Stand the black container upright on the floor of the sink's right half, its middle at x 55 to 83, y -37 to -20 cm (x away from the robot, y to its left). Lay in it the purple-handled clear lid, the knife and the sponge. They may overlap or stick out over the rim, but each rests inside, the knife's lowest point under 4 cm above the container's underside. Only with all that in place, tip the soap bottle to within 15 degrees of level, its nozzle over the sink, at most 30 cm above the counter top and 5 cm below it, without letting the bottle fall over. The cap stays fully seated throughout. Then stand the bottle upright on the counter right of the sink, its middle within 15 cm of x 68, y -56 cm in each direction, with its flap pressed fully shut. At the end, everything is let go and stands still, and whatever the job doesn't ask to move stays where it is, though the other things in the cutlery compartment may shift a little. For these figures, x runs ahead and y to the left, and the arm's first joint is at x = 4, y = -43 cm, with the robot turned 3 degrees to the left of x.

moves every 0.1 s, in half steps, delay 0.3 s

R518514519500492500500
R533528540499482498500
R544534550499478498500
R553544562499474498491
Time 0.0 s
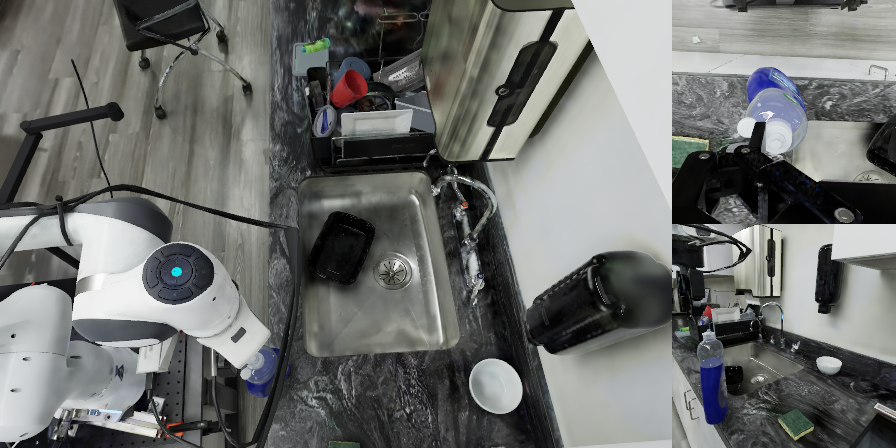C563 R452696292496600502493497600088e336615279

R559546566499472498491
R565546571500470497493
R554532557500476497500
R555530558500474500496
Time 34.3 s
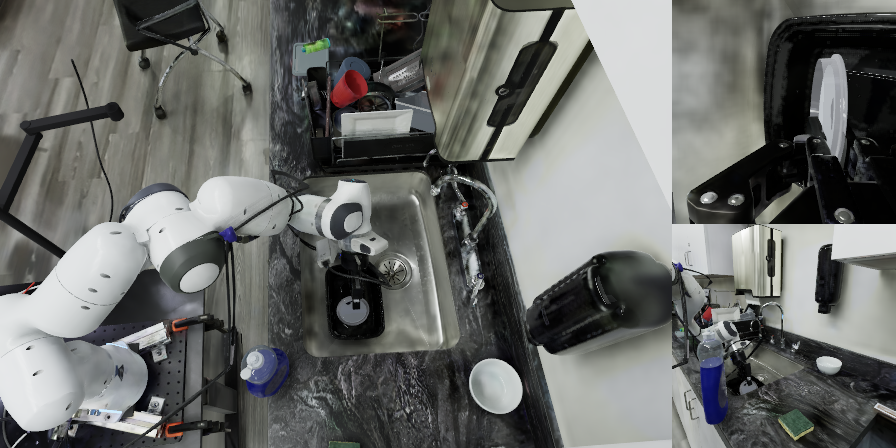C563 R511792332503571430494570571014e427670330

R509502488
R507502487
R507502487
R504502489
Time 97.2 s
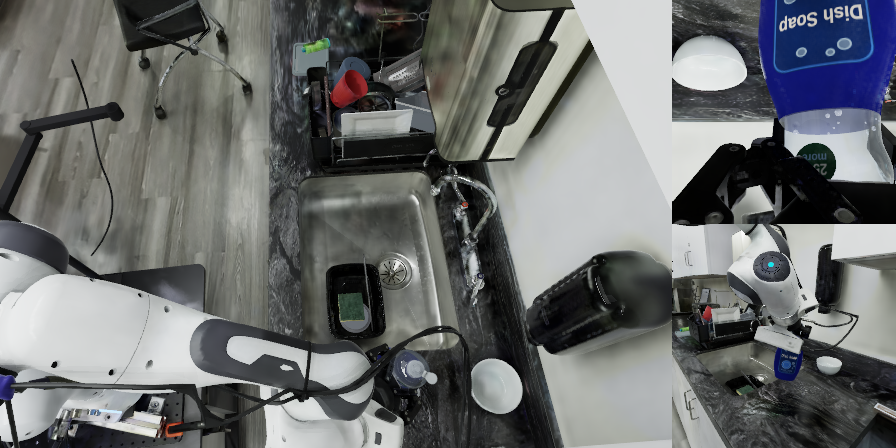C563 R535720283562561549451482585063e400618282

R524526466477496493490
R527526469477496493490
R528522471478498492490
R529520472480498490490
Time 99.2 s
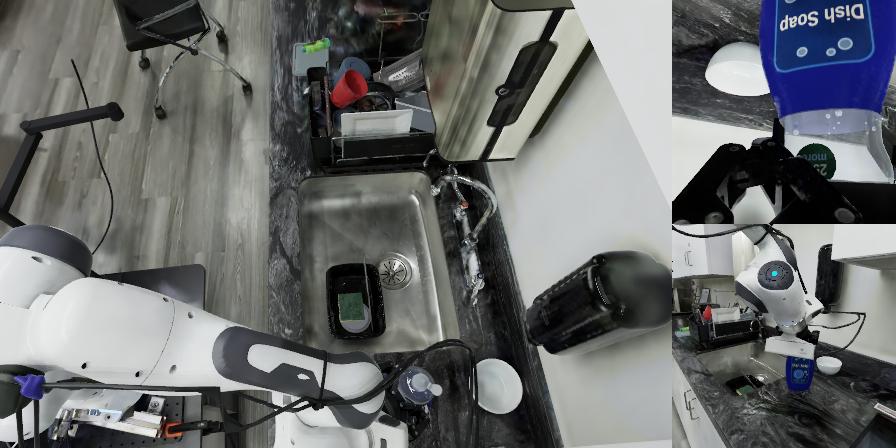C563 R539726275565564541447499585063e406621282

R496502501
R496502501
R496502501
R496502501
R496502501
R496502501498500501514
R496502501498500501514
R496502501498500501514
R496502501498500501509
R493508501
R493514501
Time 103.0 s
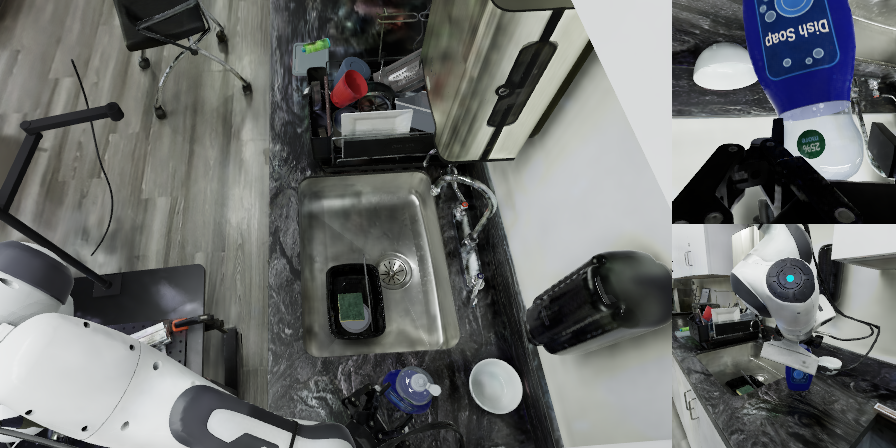C563 R527719267561553559443478579062e401618275

R573478474553492497479
R580480473555492495488
R582478472555492495477
R584476471556492494487
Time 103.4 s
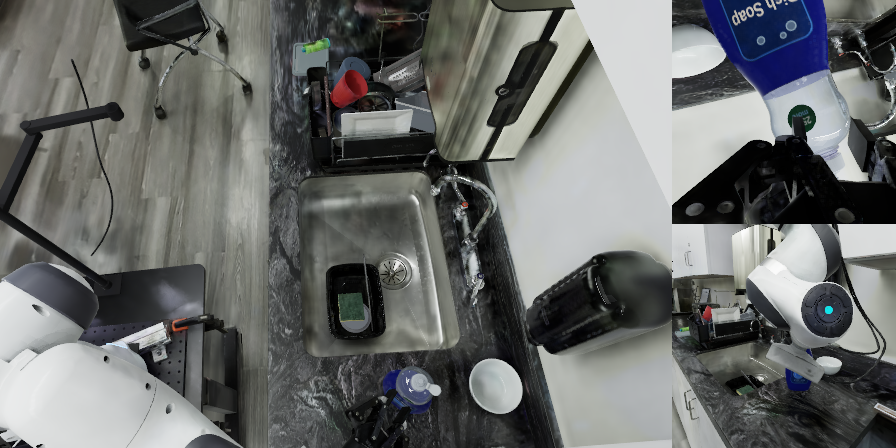C563 R528714267557536574439458567037e407623271

R579476481551494494481
R577474491545496493490
R559476495532498493493
R548474506522500493500
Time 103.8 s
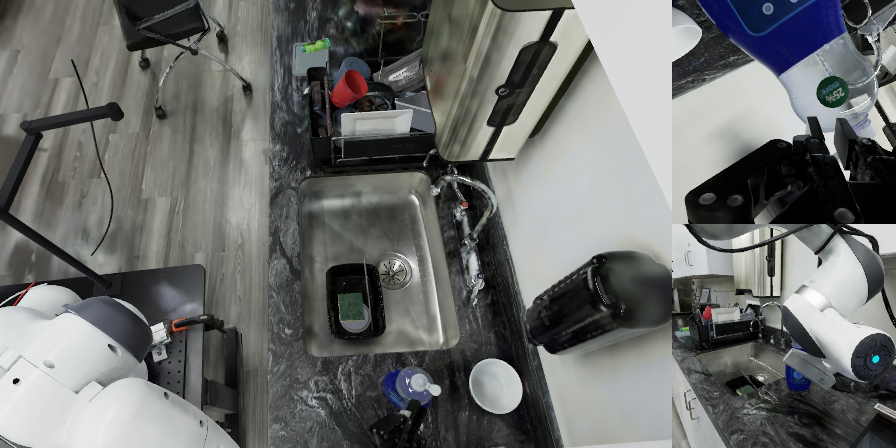C563 R536713264553516583437441551015e419633264

R536472510514502492500
R530470512511504491500
R522470506509504493500
R521474504508506494500
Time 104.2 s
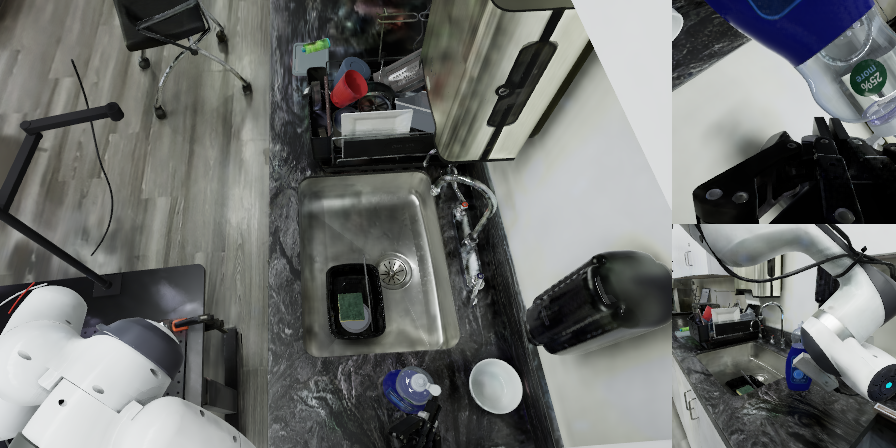C563 R543713266550506586436435541006e426642260

R521478504508506494500
R522480506507508492500
R525480509505508494500
R525482509505508494500
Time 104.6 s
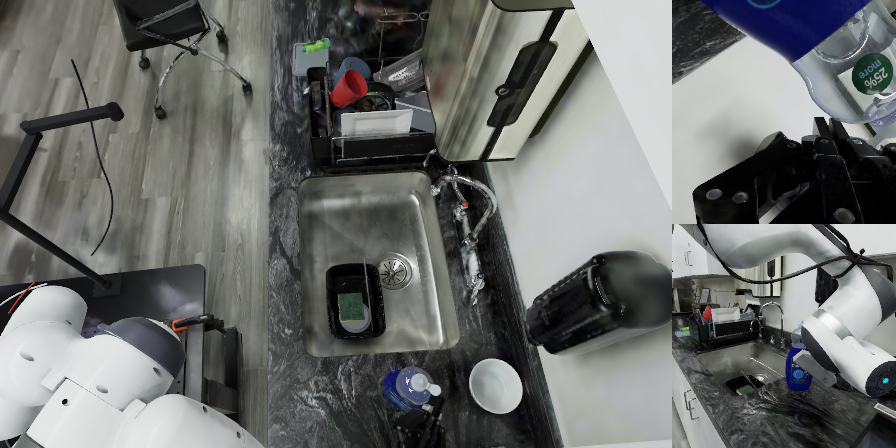C563 R545712268549504587435434539006e427642261

R524484504505508494500
R520486500504508495500
R519486495504508495500
R519486492504508495500
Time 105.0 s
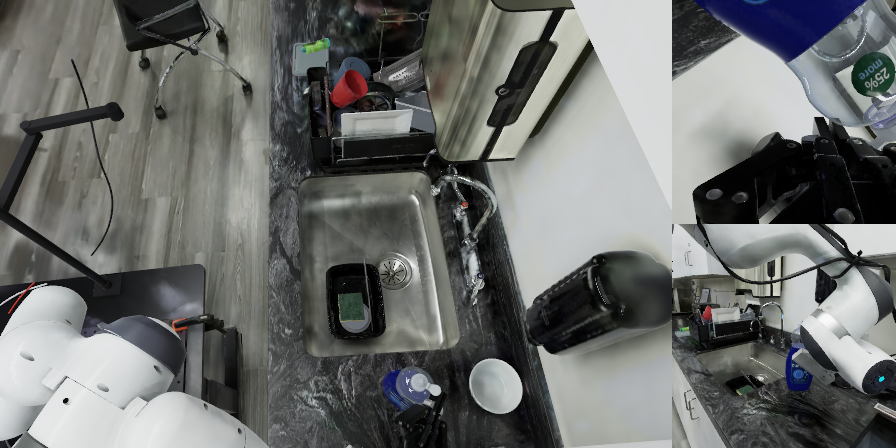C563 R545711270549503587435434538006e427642261

R519486492504508495500
R519486492504508495500
R515488493504508495500
R511492494502506496500
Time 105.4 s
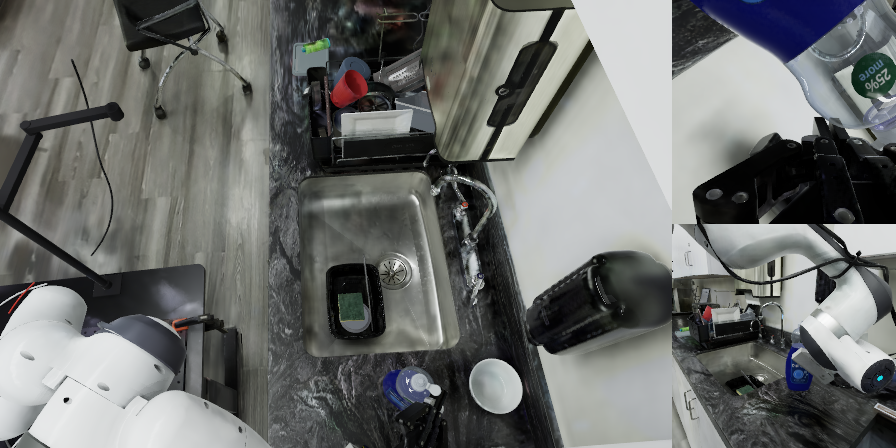C563 R546711271549502587435434538006e427642261

R504494495
R499496496
R498498497
R498498497
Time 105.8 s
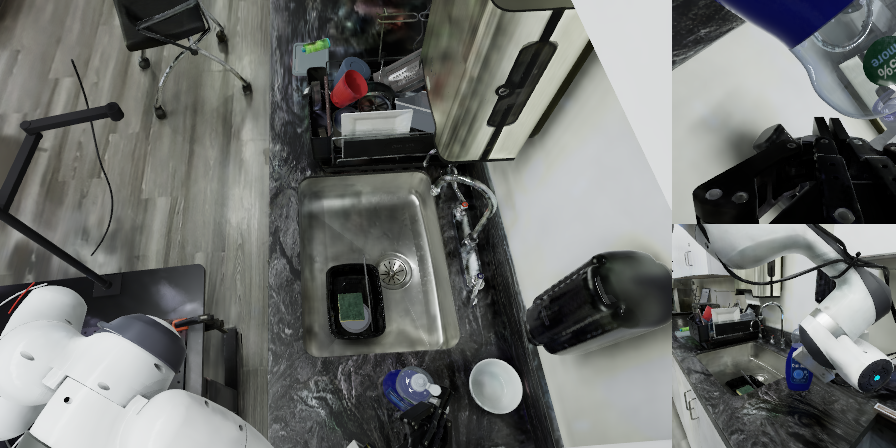C563 R548710271551501586435434539006e427642261

hold
hold
hold
hold
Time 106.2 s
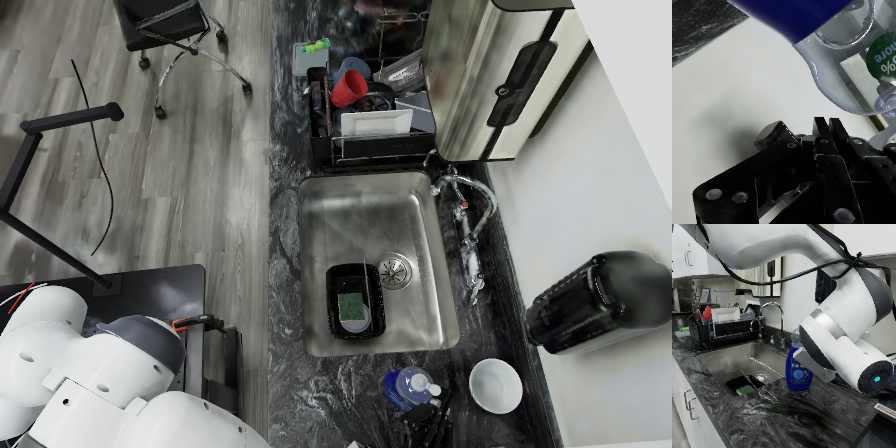C563 R548710270552500585435435540006e427642261

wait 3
R491488505
R485476507500498500500
R480464510
R475456514
R469456516
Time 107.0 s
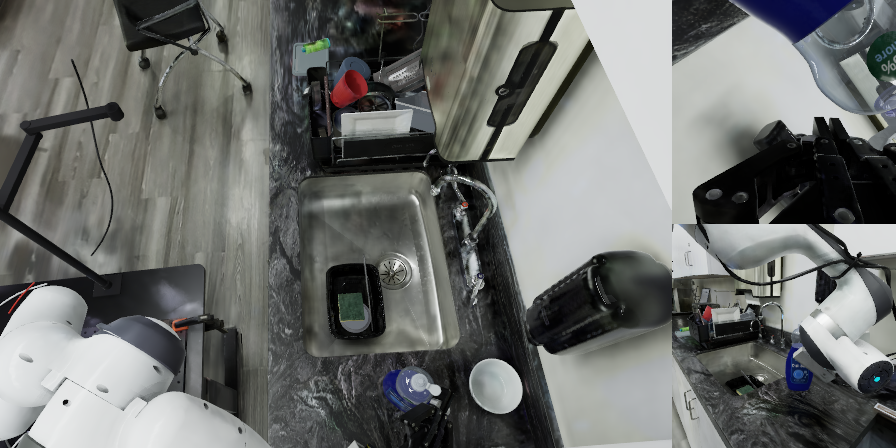C563 R548709270552500585435435540006e427642261

R464460518
R462464519499496506500
R462470519499496506500
R464474518498496507500
